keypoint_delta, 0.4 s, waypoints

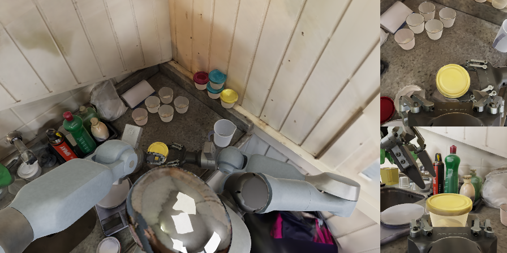R -134 889 452, -96 21 18, 18 0 98, 67. L -143 817 419, 14 87 48, 96 0 -27, 93. Camera 1200, 0 83 55, 100 0 0

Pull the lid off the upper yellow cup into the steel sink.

R495502497507500536490500456 L507501505496501500505501497
